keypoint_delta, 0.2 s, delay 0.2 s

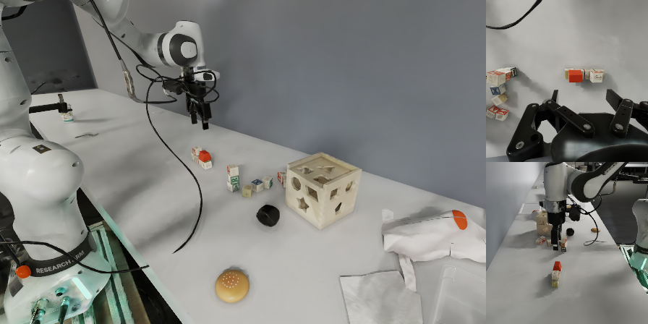R -175 289 873, 0 100 -1, -60 0 80, 87. Camera 460, -2 46 89, 100 4 0

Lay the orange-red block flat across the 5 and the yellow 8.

R500502500501501499501501499
